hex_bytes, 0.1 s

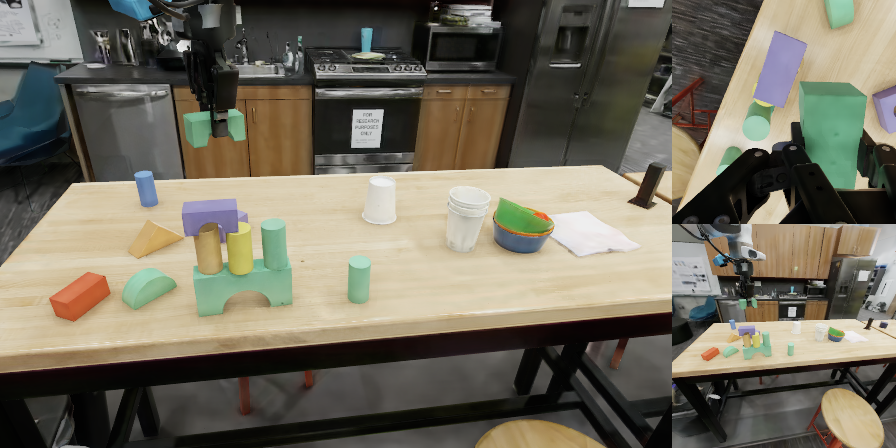R -166 192 607, -1 100 1, -56 -2 83, 36. Camera 487, 1 50 87, 100 -3 0

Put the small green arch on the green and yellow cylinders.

78E7838388027FF886FFF
